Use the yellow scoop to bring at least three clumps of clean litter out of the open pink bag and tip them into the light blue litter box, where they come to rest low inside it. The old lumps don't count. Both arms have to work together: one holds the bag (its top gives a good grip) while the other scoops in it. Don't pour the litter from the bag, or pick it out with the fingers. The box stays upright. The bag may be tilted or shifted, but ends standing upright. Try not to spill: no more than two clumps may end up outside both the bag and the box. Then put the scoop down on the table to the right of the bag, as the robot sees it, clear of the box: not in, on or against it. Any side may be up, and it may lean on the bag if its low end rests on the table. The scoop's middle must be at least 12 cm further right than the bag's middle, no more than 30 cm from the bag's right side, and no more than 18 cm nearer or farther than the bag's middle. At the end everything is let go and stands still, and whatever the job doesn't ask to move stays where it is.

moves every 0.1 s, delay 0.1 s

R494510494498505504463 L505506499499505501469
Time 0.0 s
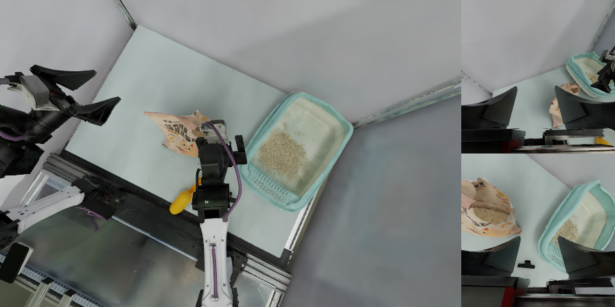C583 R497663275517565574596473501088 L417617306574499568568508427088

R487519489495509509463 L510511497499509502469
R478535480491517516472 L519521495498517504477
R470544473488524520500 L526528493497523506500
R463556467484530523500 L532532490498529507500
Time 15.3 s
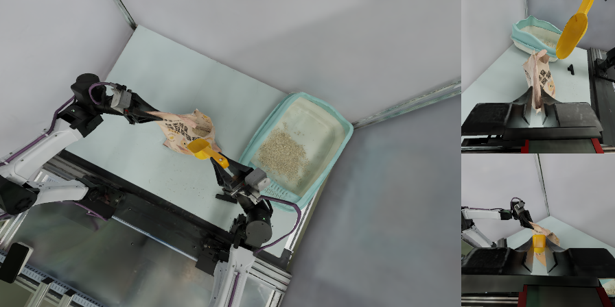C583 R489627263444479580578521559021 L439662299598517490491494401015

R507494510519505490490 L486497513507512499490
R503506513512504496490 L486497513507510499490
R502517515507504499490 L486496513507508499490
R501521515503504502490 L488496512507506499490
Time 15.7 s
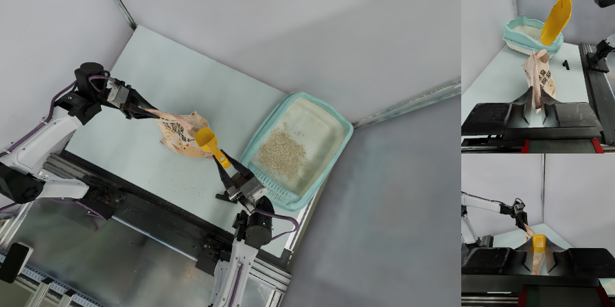C583 R490625264441472576579499561021 L436662301596517477478494403015

R500519514501504503490 L489496512508504499490
R499510511501504504490 L491496510508502498490
R502504509501505504490 L493495508508500499490
R504503509501505505490 L495495508508499499490
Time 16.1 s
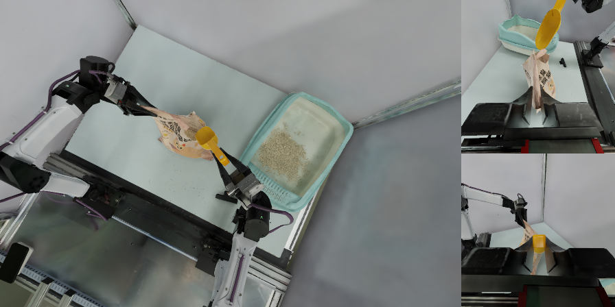C583 R489630265440472575579496562021 L434663303594516471472494404015

R505503509500505505490 L496495508508498499490
R505504509499505505490 L497495509507498499490
R505504510499505506490 L497495509507498499490
R505504509498505506490 L497495509507498499490
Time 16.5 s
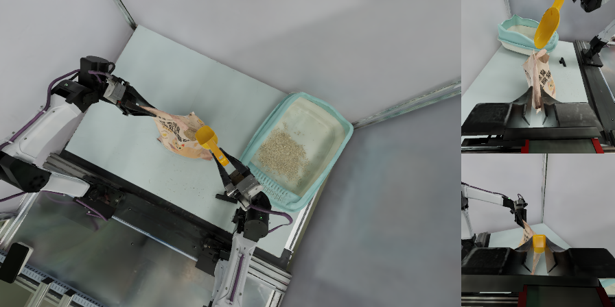C583 R489630265440471575579495561021 L434663303594516471471494404015

R505502508499505505490 L498495508507498499490
R505499505500504504490 L500495507507498499490
R503497502500503502490 L501495506506499499490
R502498501 L501495506506499499490
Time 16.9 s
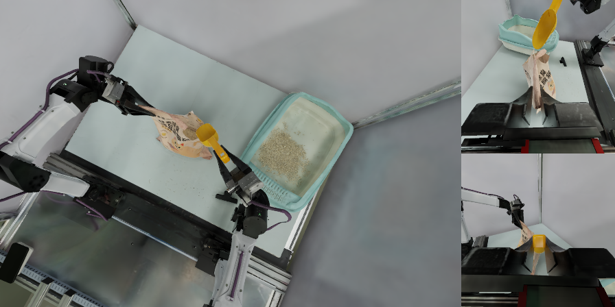C583 R490631267444470577581499558021 L433663303594516471472495404015

L501495506506499499490
L501495505506499499490
R498500499 L501495505505499498490
R498500499 L501495503505500498490
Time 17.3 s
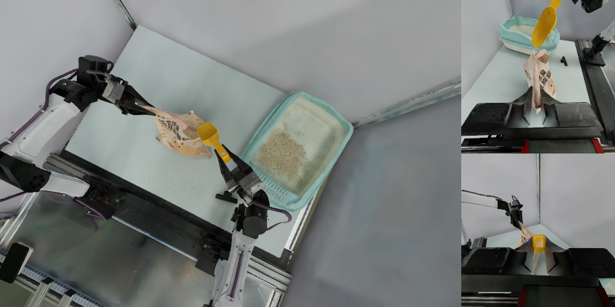C583 R490631268446469578582499557021 L433663304595517472473496404015

R498500499 L501496502504500498490
L501496500503500499490
R499499498 L501496500
R499498498 L501496498
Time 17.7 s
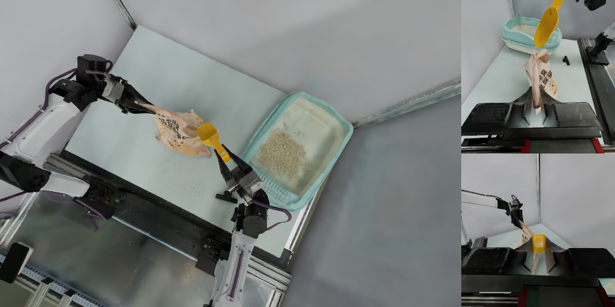C583 R490632268446470578582500557021 L433663305595518474474499404015

R499498498 L500497498
R499498498 L500497497
R499498498 L500497497
R499498498 L500497496
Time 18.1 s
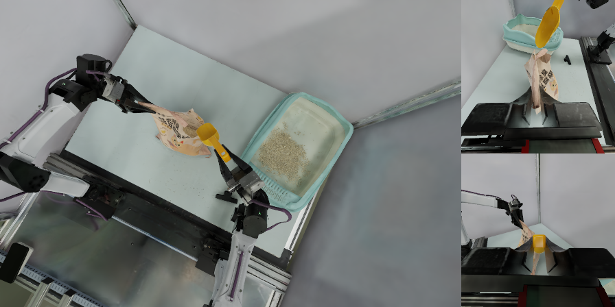C583 R490631268446470578582500557021 L433663306595518475474500403015

R499499499 L500497496
L500497496
L500497496
L501498496
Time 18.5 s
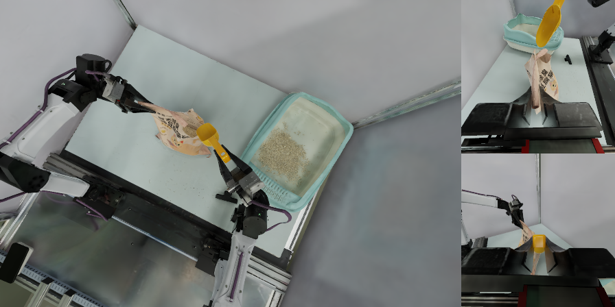C583 R490631267445470578582500557021 L433663306595519475474501403015

L501498496
L501498496
R498502505499498499490 L501498496
R496505510498496499490 L501498496
R493510518495493498490 L501498496
R490514526493491497490 L501498496
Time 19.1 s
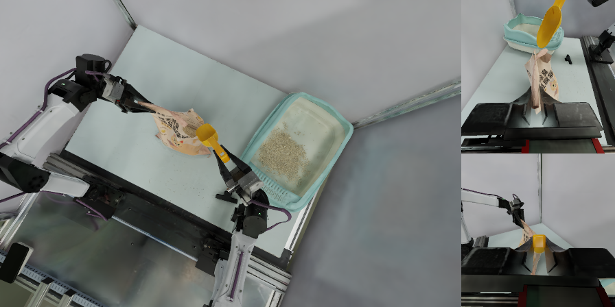C583 R489632268443471577581500559021 L433662306595519475475501403015

R489518527491490495490 L501498496
R490520525489489492490 L501498497
R492522521488489490490 L501498497
R493524519487488488490 L501498497
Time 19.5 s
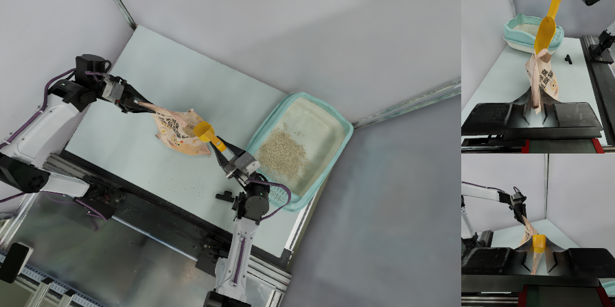C583 R486635275435479573575501567021 L433662306595519475475501403015

R493526516487488488490 L501498497
R493528513487489489490 L501498497
R493528511488490490490 L500498497
R495531509487491491490 L500498497
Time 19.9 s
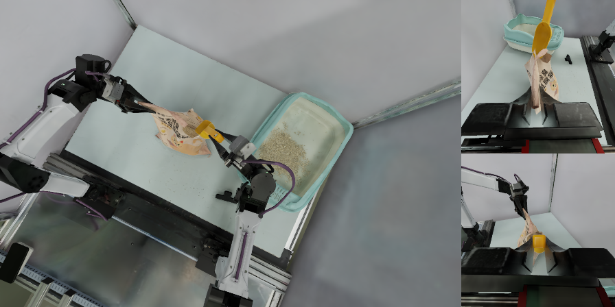C583 R484637280427492568568497573021 L433662306595519475475501403015

R496535509485491491490 L500498498
R498538510484492492490 L500498498
R498543510482493493490 L500498498
R499547511481495495490 L500498498
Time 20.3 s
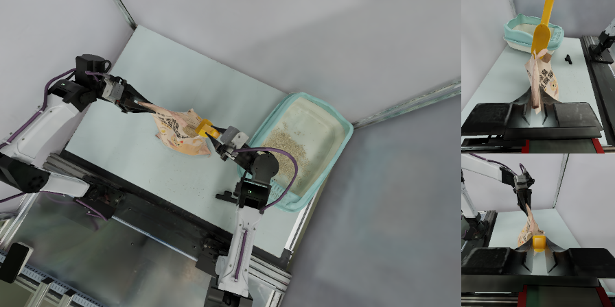C583 R482637283420502560560493579022 L433662306595519475474501403015

R497551516477498500490 L500498498
R495552520475501505490 L500499498
R494550522469506508490 L500499498
R493547522464510508490 L500499498
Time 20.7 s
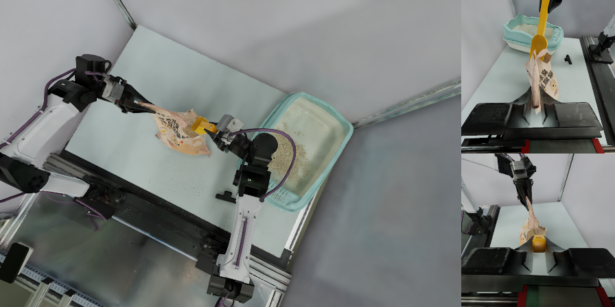C583 R480644287418510556557500582022 L433662306595519475474501403015

R494539520461514507490 L500499498
R494536516458517505490 L500499498
R496534513459520502490
R498531511460522499490 L500499498
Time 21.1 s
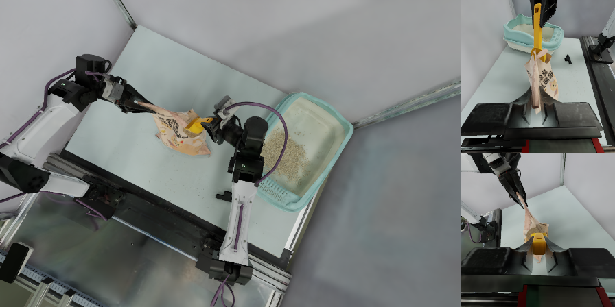C583 R477652294423523560564526572022 L433662306595519475474501403015

R497527508462522497490
R496525507463522496490
R498527503466522496490
R499529500468522496490
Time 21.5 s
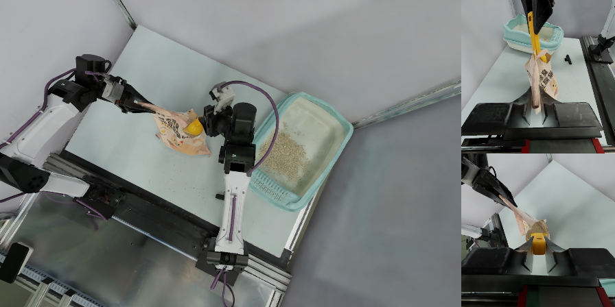C583 R474655299436544563577541549022 L433662306595519475474501403015

R501529496470522496490
R501525497473521496490
R501522496476520496490
R499522494478518496490
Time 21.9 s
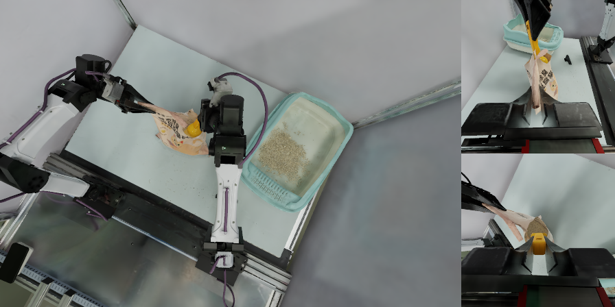C583 R474660300451561562586545524022 L433662305595518475474501403015

R496522492482515496490
R494521491486512495490
R493520490490509495490
R492518490493508495490
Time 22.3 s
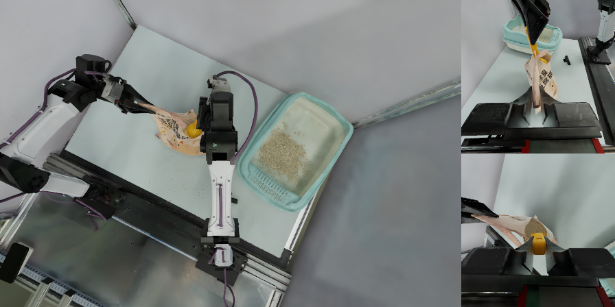C583 R473663300462570561590542508022 L433662305595518474474500404015

R492514489497505495490
R493500488503504495490 L500501502
R492496487507502494490 L500501502
R492497488508501494490 L500501503
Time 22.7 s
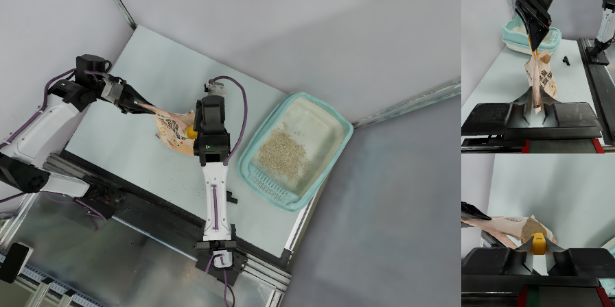C583 R471666299469572563593538502021 L433662305595517473473499404015

R491499489508499496490 L500501503
R491501491508499497490 L500501503
R491504493506498500490 L501501503
R491505495505497502490 L501501503
